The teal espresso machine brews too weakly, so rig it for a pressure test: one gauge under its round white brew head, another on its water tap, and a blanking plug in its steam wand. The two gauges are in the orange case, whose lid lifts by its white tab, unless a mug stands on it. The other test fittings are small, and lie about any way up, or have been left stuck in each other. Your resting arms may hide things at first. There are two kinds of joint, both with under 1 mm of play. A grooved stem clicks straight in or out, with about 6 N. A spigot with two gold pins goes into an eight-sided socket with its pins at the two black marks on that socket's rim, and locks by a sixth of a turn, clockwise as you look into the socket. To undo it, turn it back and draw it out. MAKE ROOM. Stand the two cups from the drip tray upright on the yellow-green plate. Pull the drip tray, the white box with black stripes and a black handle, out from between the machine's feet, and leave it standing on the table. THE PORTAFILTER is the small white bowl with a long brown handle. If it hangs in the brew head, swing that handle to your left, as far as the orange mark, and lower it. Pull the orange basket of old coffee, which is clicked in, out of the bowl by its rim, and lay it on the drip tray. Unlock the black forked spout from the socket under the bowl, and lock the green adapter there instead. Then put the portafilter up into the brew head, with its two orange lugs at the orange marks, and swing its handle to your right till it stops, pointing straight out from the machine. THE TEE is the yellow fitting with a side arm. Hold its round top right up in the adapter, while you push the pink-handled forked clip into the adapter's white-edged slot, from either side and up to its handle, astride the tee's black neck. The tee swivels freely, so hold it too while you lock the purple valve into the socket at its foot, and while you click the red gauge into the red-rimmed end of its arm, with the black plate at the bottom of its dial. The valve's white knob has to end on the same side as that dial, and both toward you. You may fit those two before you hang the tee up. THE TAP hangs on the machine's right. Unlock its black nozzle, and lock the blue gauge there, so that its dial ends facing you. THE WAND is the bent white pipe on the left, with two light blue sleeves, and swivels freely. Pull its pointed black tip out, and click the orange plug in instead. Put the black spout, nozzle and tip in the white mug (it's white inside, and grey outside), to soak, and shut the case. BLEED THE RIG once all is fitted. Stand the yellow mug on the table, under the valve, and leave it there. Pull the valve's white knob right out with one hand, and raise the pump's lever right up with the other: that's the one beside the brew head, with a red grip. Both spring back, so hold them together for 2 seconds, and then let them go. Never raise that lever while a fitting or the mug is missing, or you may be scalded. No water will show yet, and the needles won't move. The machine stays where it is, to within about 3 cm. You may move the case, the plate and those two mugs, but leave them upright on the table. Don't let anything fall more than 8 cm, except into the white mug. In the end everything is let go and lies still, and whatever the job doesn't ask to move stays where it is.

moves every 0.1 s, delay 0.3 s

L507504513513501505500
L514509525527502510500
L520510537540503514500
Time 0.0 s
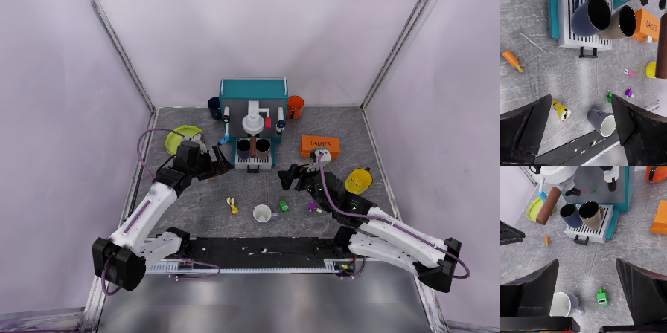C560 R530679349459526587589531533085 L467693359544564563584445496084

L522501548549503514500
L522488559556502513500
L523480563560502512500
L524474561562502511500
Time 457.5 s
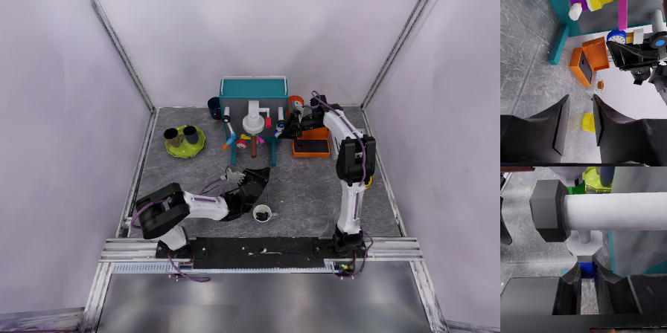C560 R525698402403524496497503600015 L509705363525526593533407517031

R498500505498498510524
R498500505498498510524
R498500504497498509522
R500511492487498507500
R500513491487498506500
R499515491487498505500
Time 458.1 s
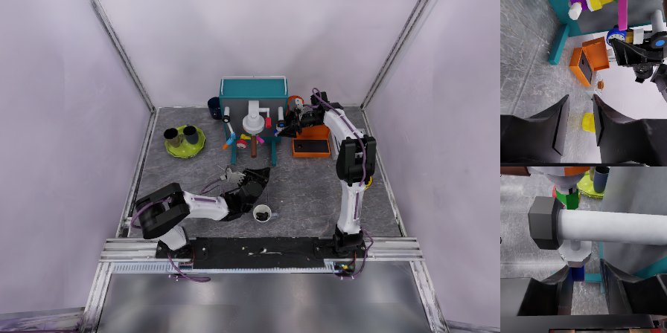C560 R524695406402522498496493600038 L509705363525526593533407517031

R500515491488498503500
R501513491489499501500
R502508492491500499500
R502503493494501499500
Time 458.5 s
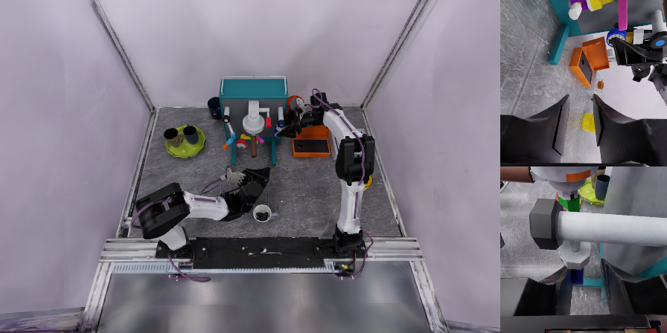C560 R523695406401516495494495600039 L509705363525526593533407517031

R502501495497501499500
R502501496
R501499497
R501496499
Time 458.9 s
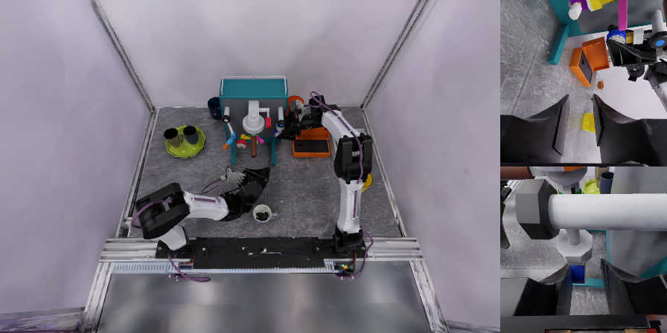C560 R523698404401514494494503600039 L509705363525526593533407517031

R500495499
R500493501503500499500
R500494501503500499500
R500496501
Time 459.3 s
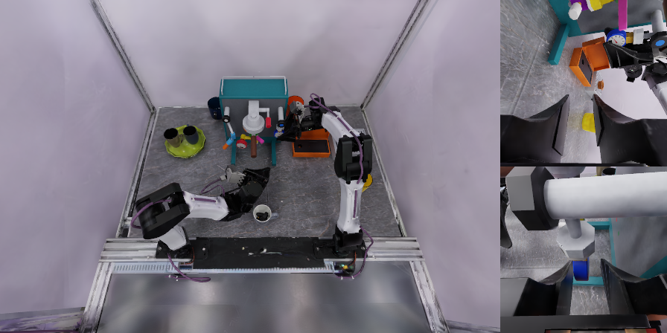C560 R523700403401514493494506600039 L509705363525526593533407517031

R500497501
R500497501
R500498501
R500498501
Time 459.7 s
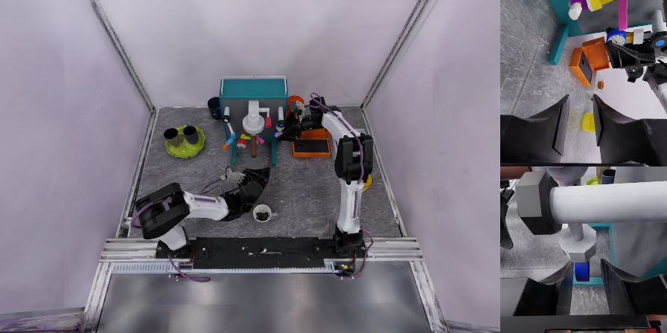C560 R523699403401514494494506600039 L509705363525526593533407517031

hold
hold
hold
hold
hold
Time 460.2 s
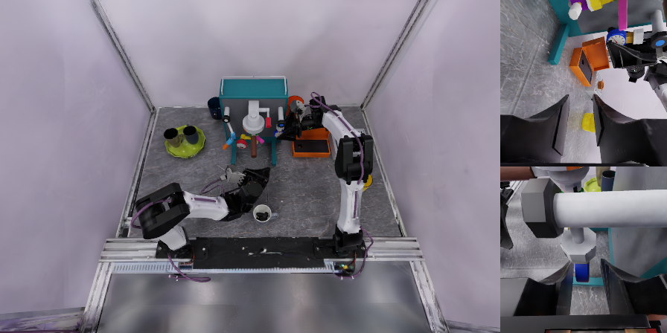C560 R523698403401515494494504600039 L509705363525526593533407517031

hold
hold
R510505501500500500517
R520509502500500500517
R530514501496501494513
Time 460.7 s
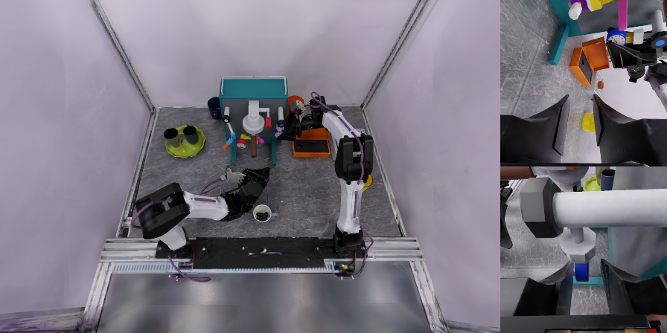C560 R523698403401515494494504600039 L509705363525526593533407517031

R536527499488502487500
R536539494478506477500
R532539491472509469500
R532534492471515465500
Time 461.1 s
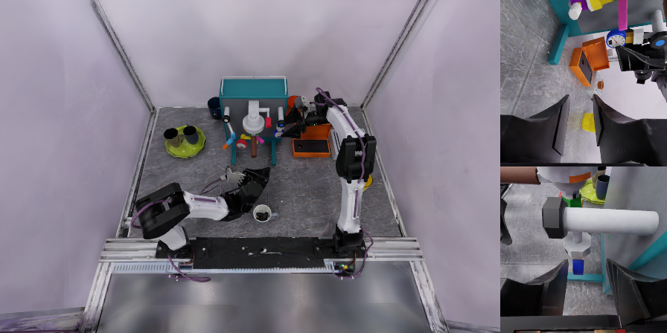C560 R529693406402518496495497600056 L509705363525526593533407517031

R533527498472521463500
R534520502474528464500
R535508507479534465500
R533496513486538468500
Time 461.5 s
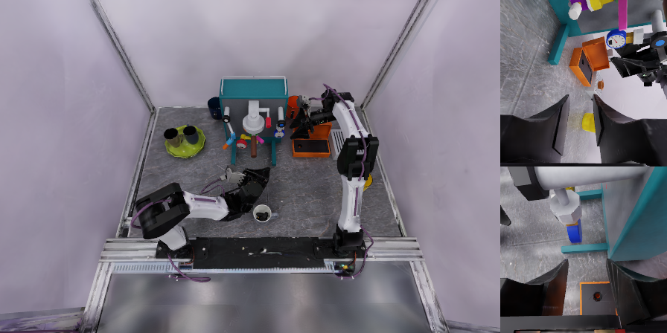C560 R539699406409542500506513599056 L509705363525526593533407517031

R531489519491541471500
R529487523494545475500
R528489526497547478500
R527491529500550482500
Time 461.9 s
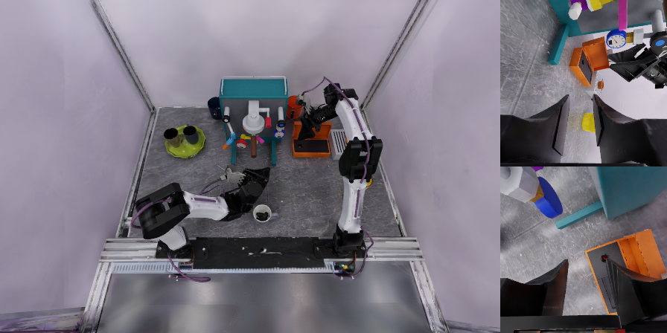C560 R550701405430570511539525589056 L509705363525526593533407517031

R526490532504551485500
R524493534508551489500
R524499535510552492500
R522510537513552495500
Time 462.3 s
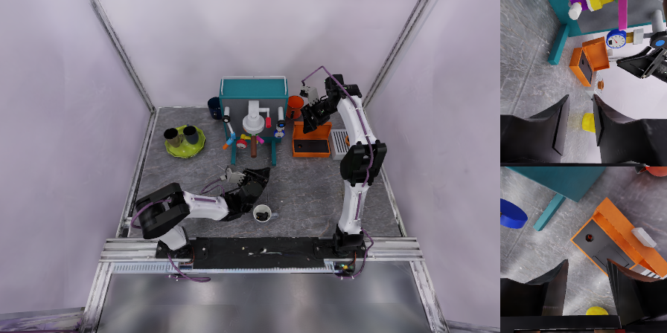C560 R558695410456584532575515564056 L509705363525526593533407517031

R521517542516552497500
R514515536514538499500
R509507530512525500500
R504499523510515500500
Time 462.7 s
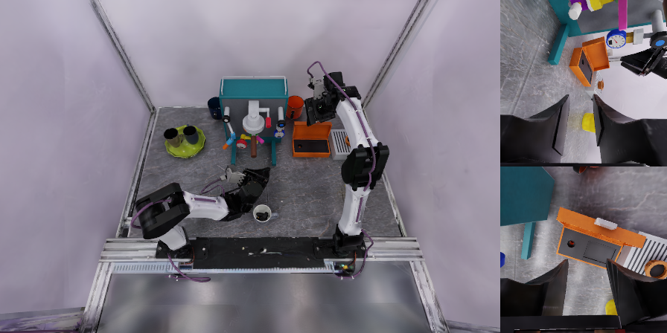C560 R564694416484585551597503526056 L509705363525526593533407517031

R502501516507509500500
R500503512505506500500
R499504510504504500500
R498505508503503500500
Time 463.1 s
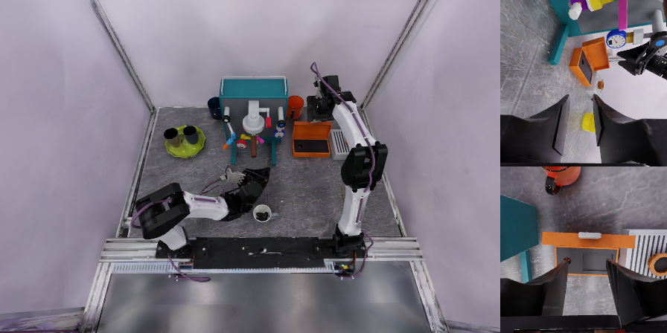C560 R567696421498581559600500503056 L509705363525526593533407517031

R498505506
R498504504
R499503502
R500504500
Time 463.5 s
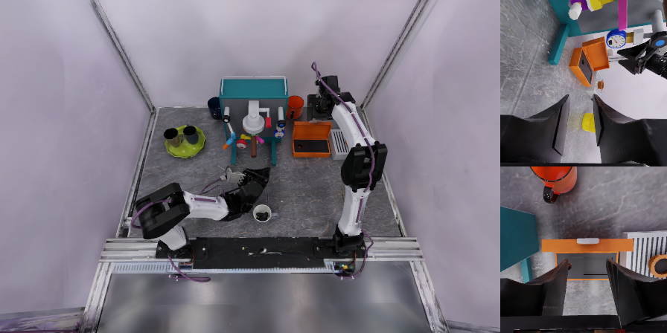C560 R567696423500579562600500499056 L509705363525526593533407517031

R500505499
R500505498
R500504499
R500504499
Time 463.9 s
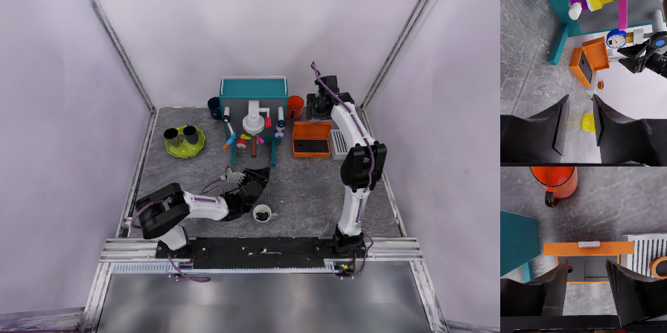C560 R567696424501577563600501498056 L509705363525526593533407517031

R500503499
R500503499
R500503499
R500503499
R500503499
R500503499
R500502499
R500503499
R500502499
R500502499
R501509506
R501515511
R502516513
R502513516
R502504518504500500500
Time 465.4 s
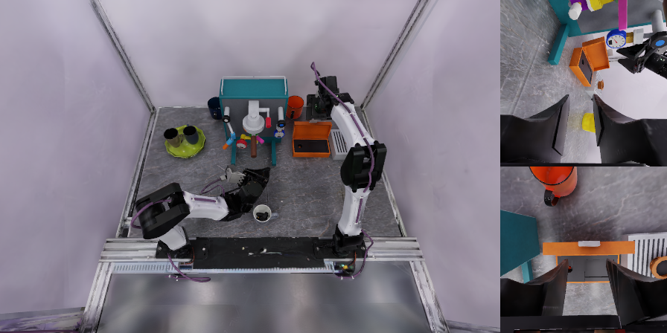C560 R567698424501578562600500498056 L509705363525526593533407517031

R503496519506500500500
R503492519507500500500
R503491519507501501500
R503494520507501501500
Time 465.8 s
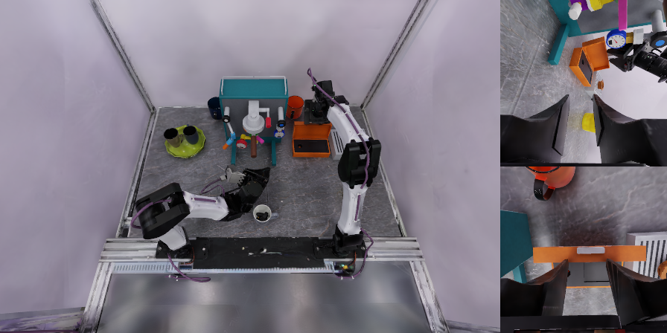C560 R567706425501582558600499499056 L509705363525526593533407517031

R503496521507501501500
R502497521506500501500
R502497519506500501500
R502496516505500501500
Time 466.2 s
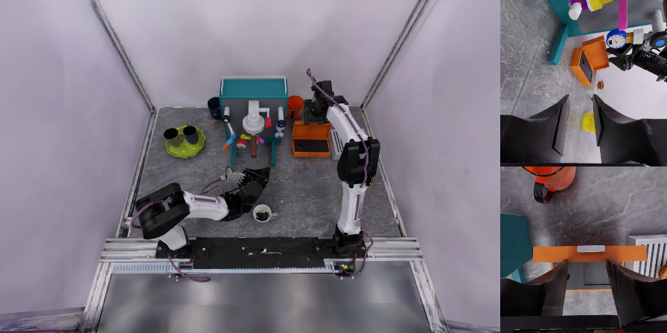C560 R567707426502581558600499499056 L509705363525526593533407517031

R501495513505501501500
R501495512504501501500
R502495512504501501500
R503495512504501501500
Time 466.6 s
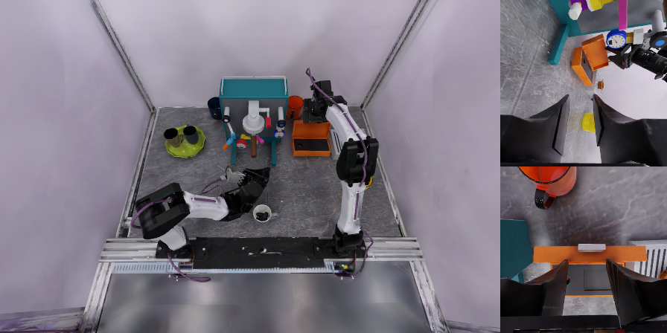C560 R567707428502580560600499499056 L509705363525526593533407517031

R502495510504501501500
R501494508504500501500
R501494506503500501500
R501494505
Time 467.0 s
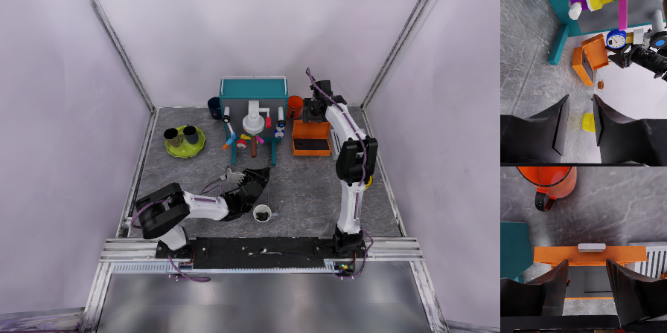C560 R567708430502580560600499499056 L509705363525526593533407517031

R501495503
hold
R501501496
R500501496
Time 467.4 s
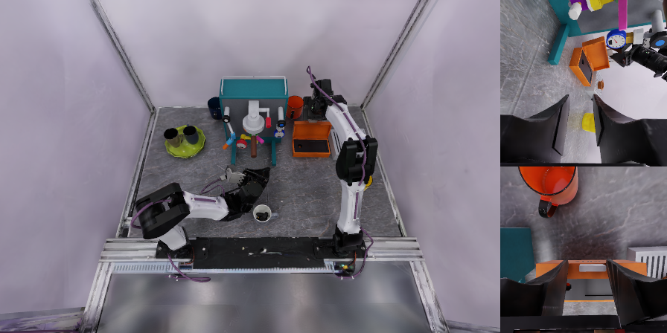C560 R567706432501578563600500499056 L509705363525526593533407517031

R500501496
R500501496
R500501496
R500501496
R500501496
R500501497
R500500497
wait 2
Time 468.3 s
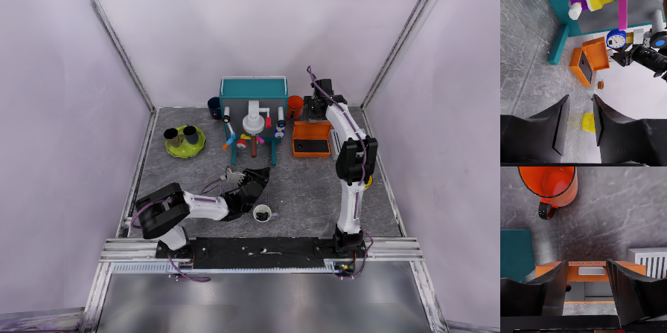C560 R567707432501578563600500499056 L509705363525526593533407517031

R500499500500500500475
R500499500501500500475
R500498500501500500482
R499499500501500500495
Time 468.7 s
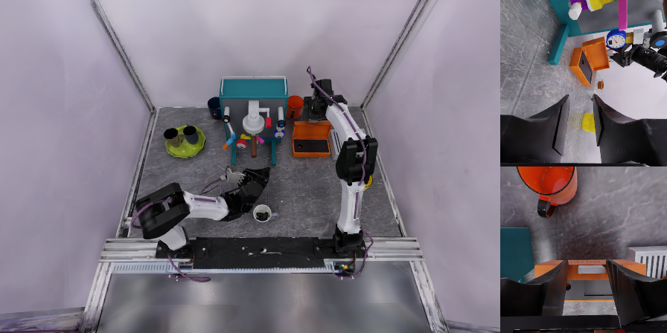C560 R567707431501578562600500499053 L509705363525526593533407517031

R499499500501500500495
R499499500501500500495
R500499500500500500505
hold
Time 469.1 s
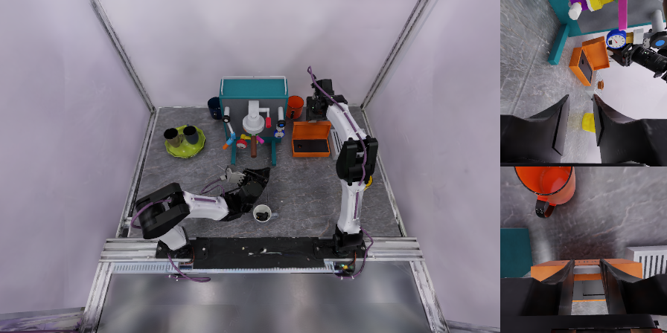C560 R568707431501578562600499499036 L509705363525526593533407517031

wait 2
R500495488504500500500
R500492476508500500500
R500491465511500500500
R499493459510500500500
R498498462511500499500
R498502464511501499500
R498507465512501499500
